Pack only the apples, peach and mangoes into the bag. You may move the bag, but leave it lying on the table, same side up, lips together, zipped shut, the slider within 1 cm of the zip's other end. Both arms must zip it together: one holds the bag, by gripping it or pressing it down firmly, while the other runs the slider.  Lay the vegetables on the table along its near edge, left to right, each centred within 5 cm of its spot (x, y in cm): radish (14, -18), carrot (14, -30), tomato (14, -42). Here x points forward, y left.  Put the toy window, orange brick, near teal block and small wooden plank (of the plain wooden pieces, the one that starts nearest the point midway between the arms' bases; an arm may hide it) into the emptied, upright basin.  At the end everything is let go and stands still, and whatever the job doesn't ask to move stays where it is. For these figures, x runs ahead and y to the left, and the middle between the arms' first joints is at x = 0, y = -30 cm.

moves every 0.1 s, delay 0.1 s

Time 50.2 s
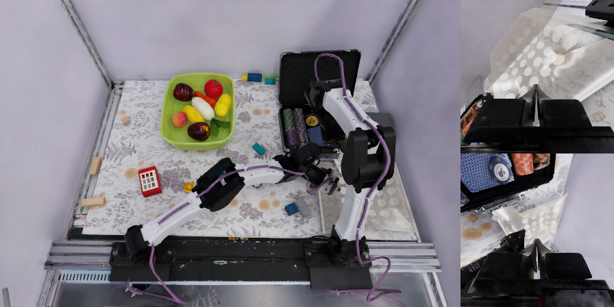C559 R591704374555583496583445496002 L591731348585531458448547429003

R502493495 L497508499
R502493495 L497507499
R502494495 L497507499
R502494495 L497507499
R502495495 L497507499
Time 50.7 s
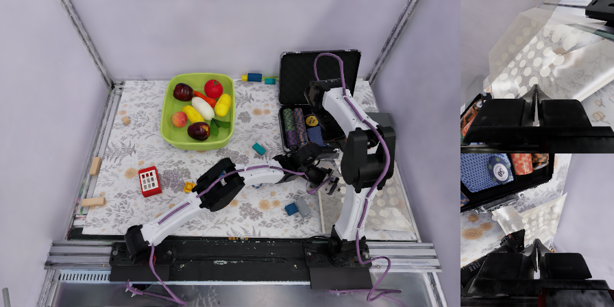C559 R590703374556583496583444496002 L591731348585531458448546429003

R502495496 L497507499
R502496496 L497507499
R502496496 L493502500498499503540
R502496496 L489497500496498503540
R502496496 L475488502493495506537
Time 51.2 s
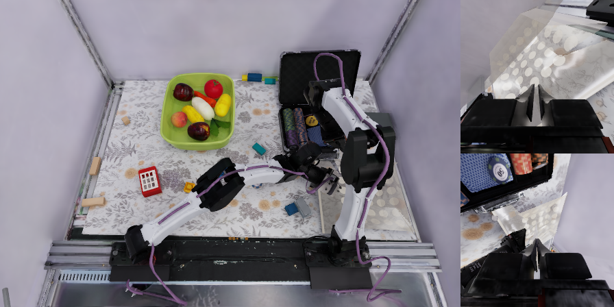C559 R590703374556583496583444495002 L592730350586530459449549429025

R502497497 L461484497487494510511
R503499498 L443475504487490510507
R503501498498497500499 L433465514489486507500
R503503498498497500499 L427452517490482508500
R503504499498497500499 L430439521491478508500
